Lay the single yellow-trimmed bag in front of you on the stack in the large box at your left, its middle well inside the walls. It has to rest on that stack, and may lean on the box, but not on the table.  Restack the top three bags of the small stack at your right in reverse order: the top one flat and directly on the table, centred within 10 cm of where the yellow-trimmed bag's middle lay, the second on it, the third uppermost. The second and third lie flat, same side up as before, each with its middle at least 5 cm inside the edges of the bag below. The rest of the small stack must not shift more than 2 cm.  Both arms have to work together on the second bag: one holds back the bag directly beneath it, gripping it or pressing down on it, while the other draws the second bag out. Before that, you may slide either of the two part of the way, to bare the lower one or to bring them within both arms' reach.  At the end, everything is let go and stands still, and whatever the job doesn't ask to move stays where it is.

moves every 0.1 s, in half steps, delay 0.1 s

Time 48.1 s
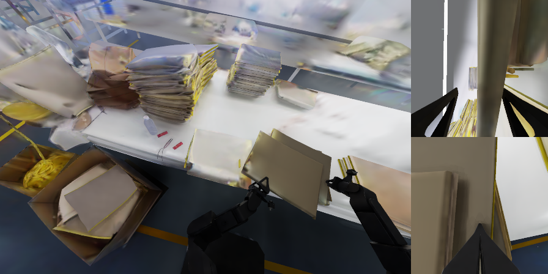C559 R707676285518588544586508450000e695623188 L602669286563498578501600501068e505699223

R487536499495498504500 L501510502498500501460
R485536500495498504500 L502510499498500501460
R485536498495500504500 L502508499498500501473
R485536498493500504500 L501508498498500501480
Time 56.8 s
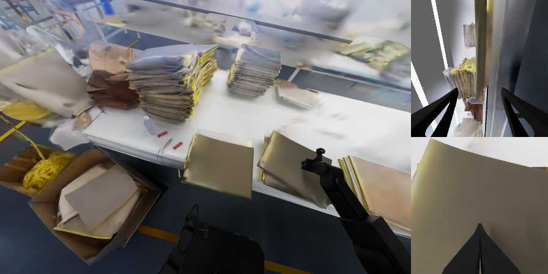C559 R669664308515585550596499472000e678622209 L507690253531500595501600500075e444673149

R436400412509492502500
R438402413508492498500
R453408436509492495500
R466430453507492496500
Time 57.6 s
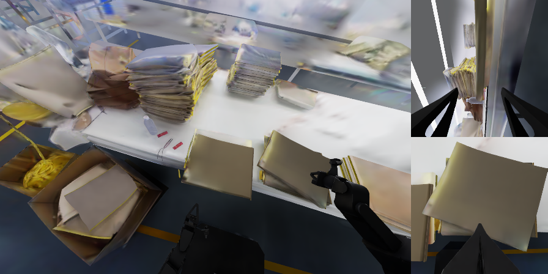C559 R654645288513584552597500475000e686614199 L507690253531500595501600500075e444673149

R510480497
R510482497
R508482498
R504488499
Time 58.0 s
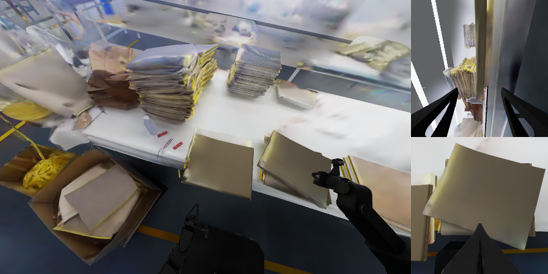C559 R655644287514584553597500475000e686613199 L507690253531500595501600500075e444673149

R500496500
hold
hold
R509510481506492484540
R518520462510482468540
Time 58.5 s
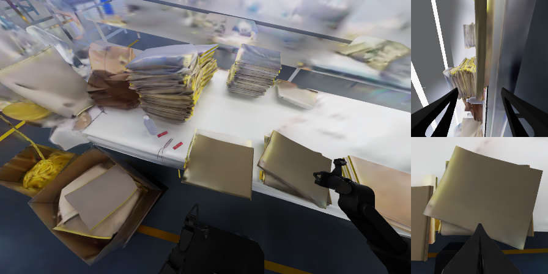C559 R656642287515583554597498475005e687612197 L507690253531500595501600500075e444673149

R528536436512474455540
R532542429515470448526
R524554421510468447513
R520554422510468447500
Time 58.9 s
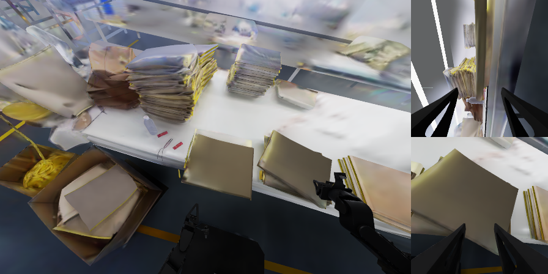C559 R663646277531566568594468489053e695613186 L507690253531500595501600500075e444673149

R518554422509468450500
R522558421509468450500
R527562420509470450500
R529572417505472451500
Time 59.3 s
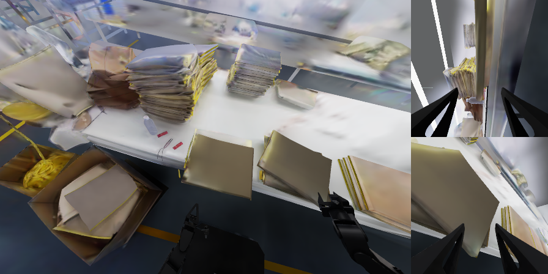C559 R669650264536541584574432501055e701614170 L507690253531500595501600500075e444673149

R529570419505472451500
R530566421507474450500
R534566420507476452500
R536570421505476453500
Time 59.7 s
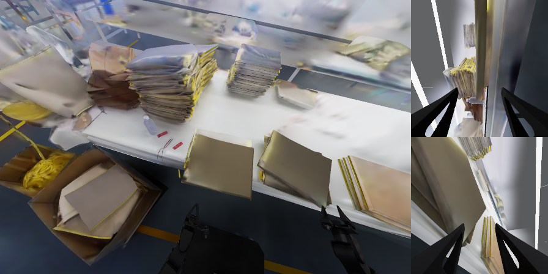C559 R673658250528516595540409504055e705618153 L507690253531500595501600500075e444673149

R544572427507478450500e505530422
R553576435507482450500e501528437
R554582479503492466500
R546578522500498479500
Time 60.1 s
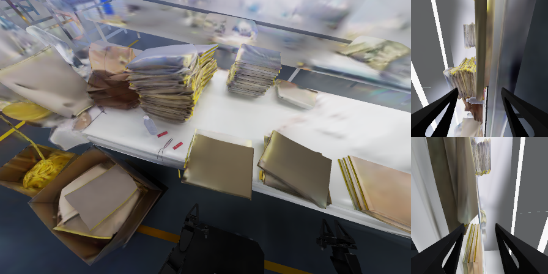C559 R678669236513501599507400500055e706623141 L507690253531500595501600500075e444673149

R520556565499496488500
R505542582496496495500
R509516576
R512506570e495522541
